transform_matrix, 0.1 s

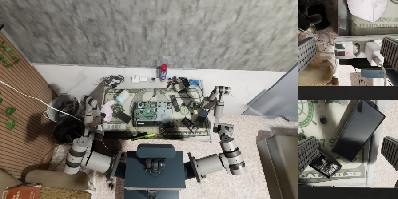R 457 -413 109, 0 -1 -100, -2 -100 1, 81. L 369 442 111, -1 0 -100, 4 -100 0, 81. Camera -162 29 1341, 51 0 -86, 2 -100 1
right matrix: 1.000 -0.023 0.001 0.457 -0.023 -1.000 -0.010 -0.413 0.001 0.010 -1.000 0.109; gripper: 0.081
left matrix: 0.999 0.037 -0.010 0.369 0.037 -0.999 0.001 0.442 -0.010 -0.002 -1.000 0.111; gripper: 0.081

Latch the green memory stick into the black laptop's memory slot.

right matrix: 0.999 -0.042 0.001 0.459 -0.042 -0.999 -0.009 -0.413 0.001 0.009 -1.000 0.109
